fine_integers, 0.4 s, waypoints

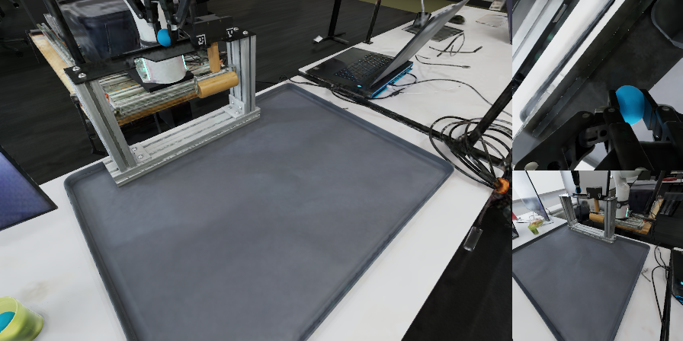R 377 -130 306, -1 -2 -100, 78 63 -2, 26. Camera 920 -361 487, -52 47 -72, 66 75 1
37737,-13028,30566,-13487,-28367,311,2588

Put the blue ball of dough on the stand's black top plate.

36592,-12506,29061,-13242,-28497,77,10
